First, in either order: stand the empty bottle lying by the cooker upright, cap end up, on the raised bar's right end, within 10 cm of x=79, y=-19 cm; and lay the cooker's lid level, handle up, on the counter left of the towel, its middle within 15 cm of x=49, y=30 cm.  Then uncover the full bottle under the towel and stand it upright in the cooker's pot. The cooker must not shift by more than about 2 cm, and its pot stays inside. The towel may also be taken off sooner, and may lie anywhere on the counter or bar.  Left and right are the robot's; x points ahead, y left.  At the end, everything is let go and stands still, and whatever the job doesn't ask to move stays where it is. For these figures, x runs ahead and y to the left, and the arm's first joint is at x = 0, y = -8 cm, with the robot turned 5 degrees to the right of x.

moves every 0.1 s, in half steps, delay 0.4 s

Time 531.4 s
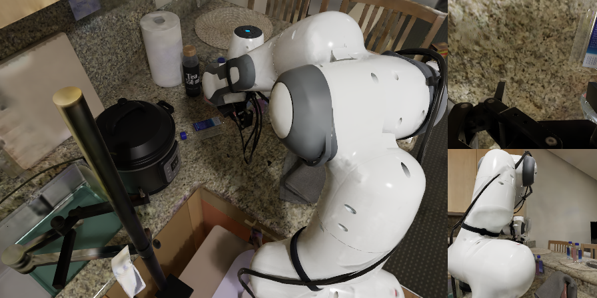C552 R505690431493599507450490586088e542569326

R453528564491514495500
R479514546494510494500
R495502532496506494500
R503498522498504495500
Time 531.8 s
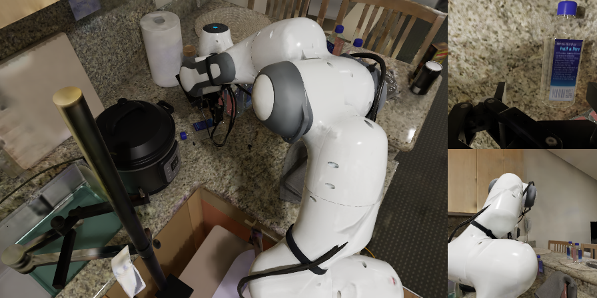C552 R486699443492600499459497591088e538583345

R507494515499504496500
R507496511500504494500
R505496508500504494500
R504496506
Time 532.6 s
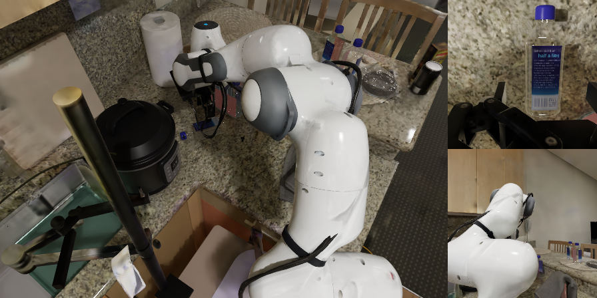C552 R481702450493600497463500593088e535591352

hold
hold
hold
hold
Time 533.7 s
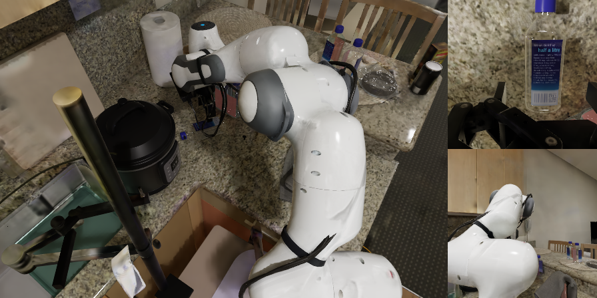C552 R483704451499600498463501593088e533593353

R499578525508498495500
R496552522506498500500
R495532519506498502500
R494522517505500504500
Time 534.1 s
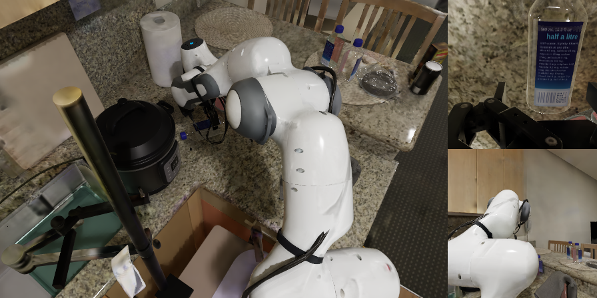C552 R488718453514599502462503592088e528599356

R493520514505500504500
R491520512505500504500
R492520510505498504500
R492516510505498504460
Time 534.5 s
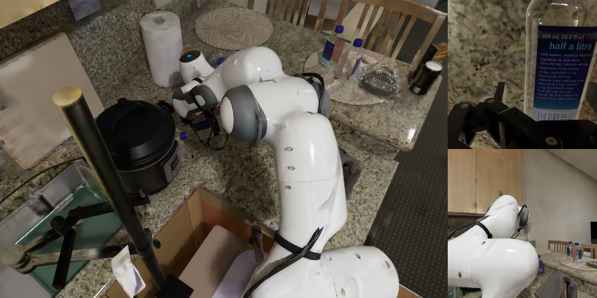C552 R489726454517598503461504592088e526605358

R492512510505498504460
R492508510504500506460
R493506508504500506460
R493504508504500506460
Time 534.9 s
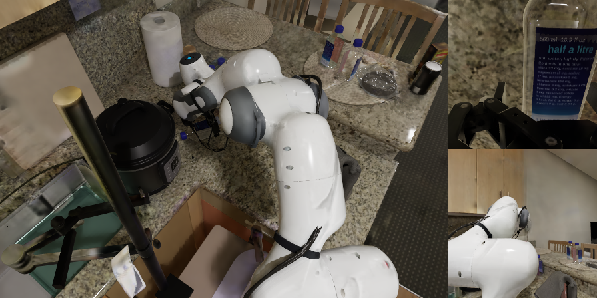C552 R489728455517598503461504592086e525606359

R496506505503500503460
R497506501501500503460
R499506497501500503460
R499506497
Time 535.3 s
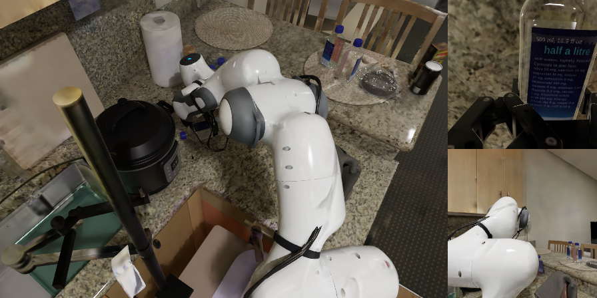C552 R489729456517599504461502592059e525606359

R499506496
R500506494
R501506492
R501506492
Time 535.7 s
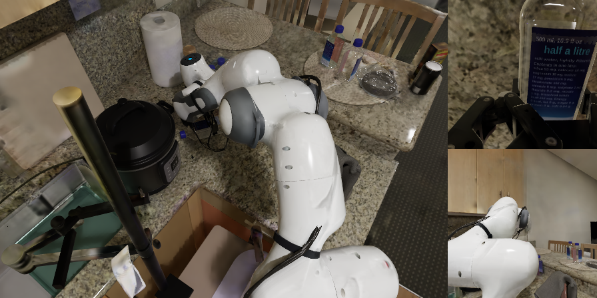C552 R488728457515599506461501592059e525607359

R501506492
R501506492
R501506492
R501506492
R501506492
R501506492
R501506492
R506490489497496501490
R514474486496494501490
R527438478493486502490
R543402471489480502490
R562354459483470505490
R576320444479462505490
R594304430475452506490
R605304417470446506490
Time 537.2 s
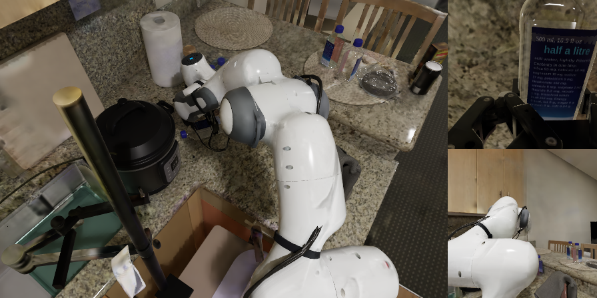C552 R489727457515599506459500591059e526605358

R618320409466436507490
R626334405463428508490
R634354406461420509490
R637368409458416510490
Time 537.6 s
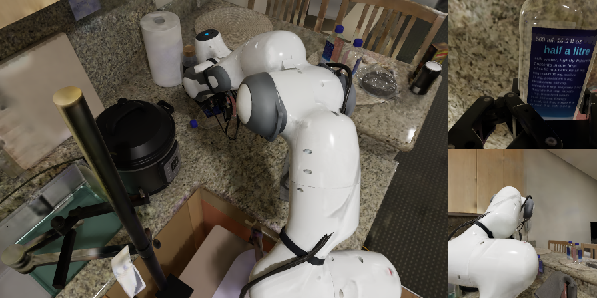C552 R500706456512599502444505583059e534593353

R638382412457414512490
R636390418457412512490
R633398427455412511490
R634402436455410511490
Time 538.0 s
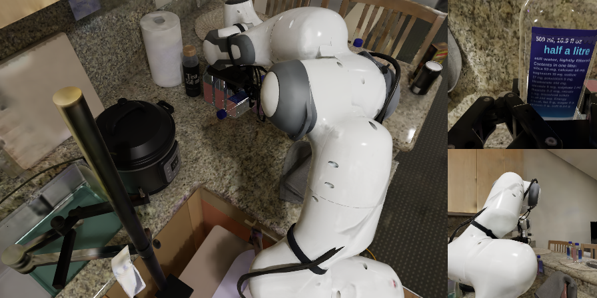C552 R521684448511599490420515558059e543581343

R638410448456410505490
R645416457456410499490
R648428467454412492490
R651438476453414489490
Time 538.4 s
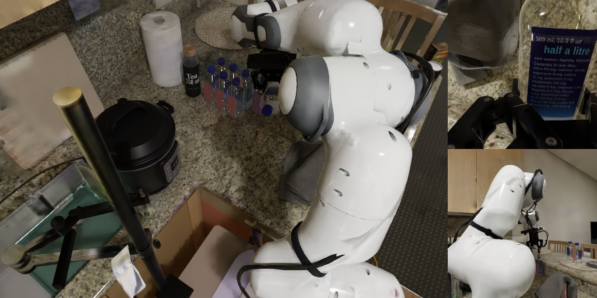C552 R544671438514596476403519517059e549577338

R652452487453416483490
R655462495452418478490
R655474501455420473490
R654480505456422469490
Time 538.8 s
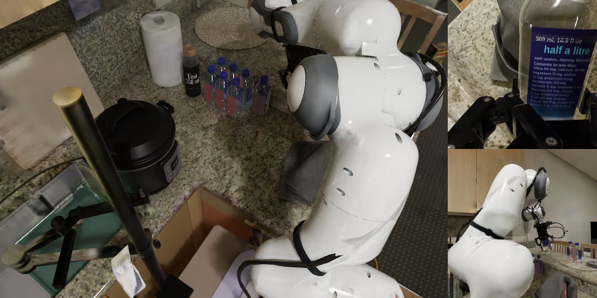C552 R567662432530589466407520471059e552577338

R651494512460422464490
R651502517463422461490
R649510522465422455490
R647516524468424454490
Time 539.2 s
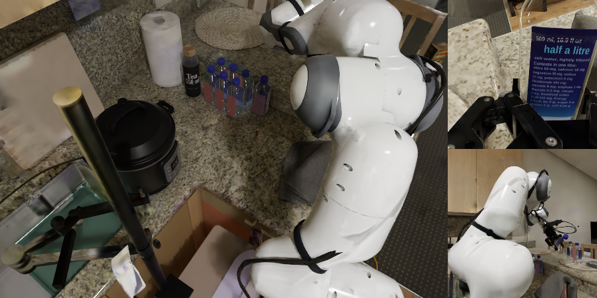C552 R590660433555577466429520432059e554579340

R642522526469426450490
R638524531472426449490
R631542533474430450490
R624556534479436452490
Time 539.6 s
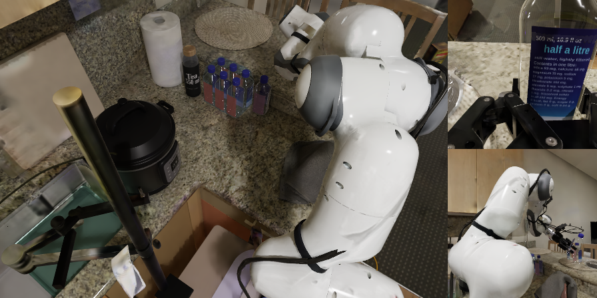C552 R614664438580557481465518408059e556580340

R597576527486452463490
R572586524491466473490
R542572519497480484490
R522552521502490490490
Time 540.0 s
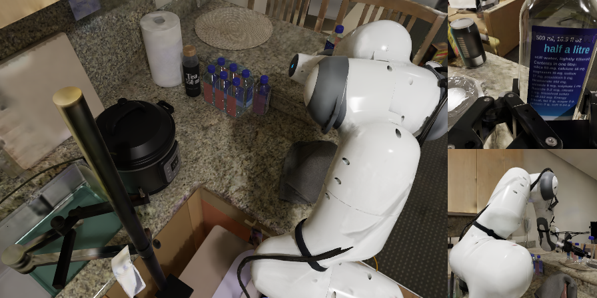C552 R635672443594533509506508401059e560582341

R513522524505494493490
R512500526506498494490
R511492523506498496490
R510500519506500496490
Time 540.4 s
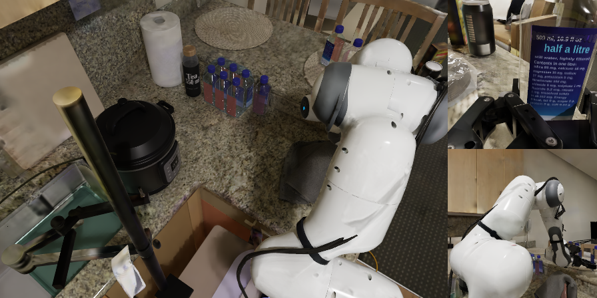C552 R645689444594523524525499403059e565589346

R509502516506500496490
R507506515506500496490
R508506513
R507506511
